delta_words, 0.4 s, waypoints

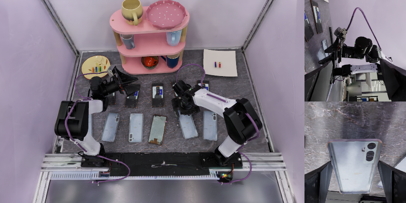R 138 942 397, -4 98 18, 98 0 21, 80. L -116 780 504, 90 -1 44, 0 -100 -2, 85. Camera 989, -4 89 46, 100 4 0

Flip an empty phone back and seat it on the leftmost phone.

R left 21 up 40 away 10 tipaway 6 ccw 14 tipleft 9 close 13 L right 7 down 7 tipnear 1 cw 2 open 1
